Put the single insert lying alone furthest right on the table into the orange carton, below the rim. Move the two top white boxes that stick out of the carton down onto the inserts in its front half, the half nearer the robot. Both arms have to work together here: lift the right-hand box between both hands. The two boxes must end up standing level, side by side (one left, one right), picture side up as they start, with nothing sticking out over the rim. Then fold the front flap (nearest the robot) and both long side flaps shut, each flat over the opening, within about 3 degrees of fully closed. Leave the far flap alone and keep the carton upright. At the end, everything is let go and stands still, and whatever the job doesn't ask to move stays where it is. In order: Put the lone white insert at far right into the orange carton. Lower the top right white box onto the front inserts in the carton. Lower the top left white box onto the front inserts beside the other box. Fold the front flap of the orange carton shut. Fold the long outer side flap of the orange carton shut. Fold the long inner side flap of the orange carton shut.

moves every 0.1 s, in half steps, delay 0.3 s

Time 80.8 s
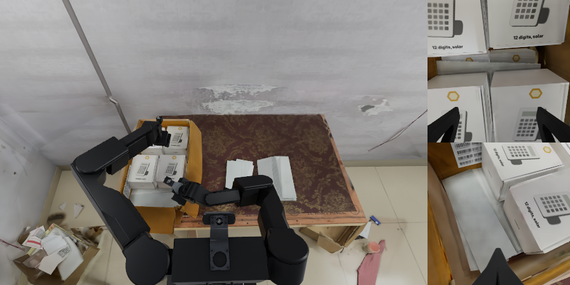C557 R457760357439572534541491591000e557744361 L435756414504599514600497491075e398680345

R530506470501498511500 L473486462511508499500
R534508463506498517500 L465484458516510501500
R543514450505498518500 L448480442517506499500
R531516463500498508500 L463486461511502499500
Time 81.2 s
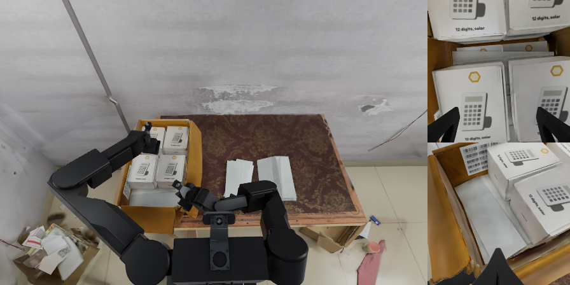C557 R462756351430563535545499589000e563751356 L426754405506597525599497486075e384680330

R529512465505496510500 L474488460511506499500
R532506464509496517500 L473484459516512501500
R544524445505494515500 L448482442517506499500
R532520464503498508500 L460490461511502499500
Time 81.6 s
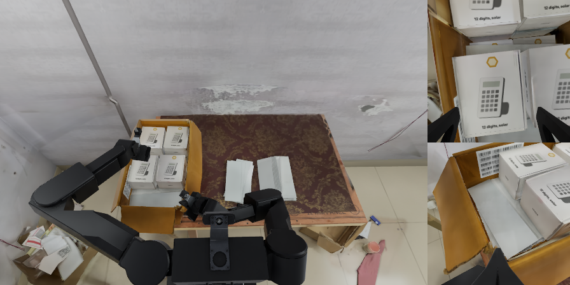C557 R466756343423551537543500590000e570758350 L418752397508594534599498483075e376681316

R520526472505498507500e536528460 L473488462510506498500
R512530475509498514500 L471482460517510499500
R518558465503498511500 L446480446518504498500
R517548481 L461492462510500498500
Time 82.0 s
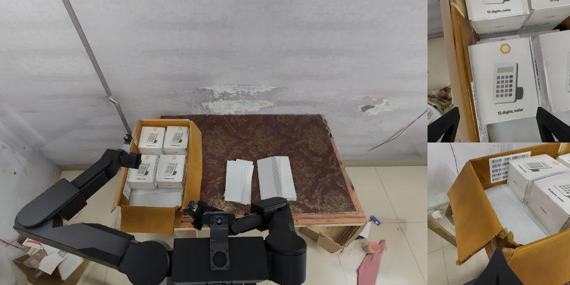C557 R470758335416540536539499592000e577764343 L410750389511590542598498478075e370684301

R504558496503500500500 L473494467513504498500
R492566500507500507500 L474494460518510498500
R493598496503502503500 L449496440520502496500
R491604498503502500500e519526452 L446508440521500495500
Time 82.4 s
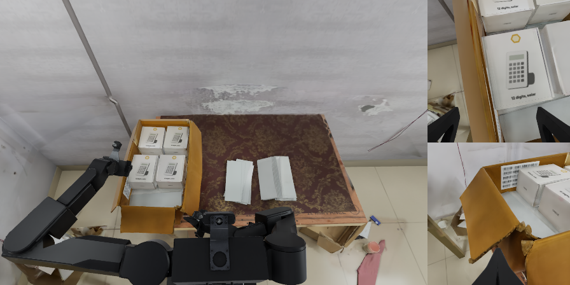C557 R470762328410528534536501593000e582769335 L402748382514585551597499475075e366688285

R490598502503502500500e511524458 L462512447522504493500
R492594509503504500500 L462524441519504493500
R491584516504504498500 L457530440519504493500
R490578518503504497500 L452536440519502493500e515502430
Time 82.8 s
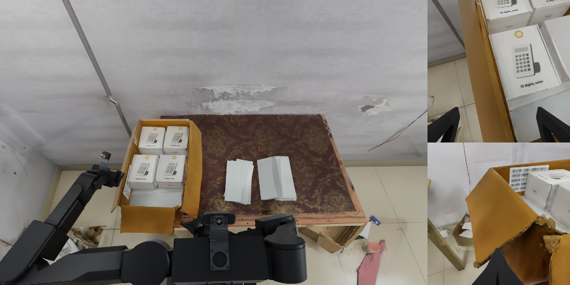C557 R466775323407519532533502594000e583773329 L393748371519575564596500472075e366692268

R487572515 L442544439518498492500e516494441
R485554511 L443546438515498495500
R488540511501502499500 L443538443519498493500
R493530510 L453546444518500492500
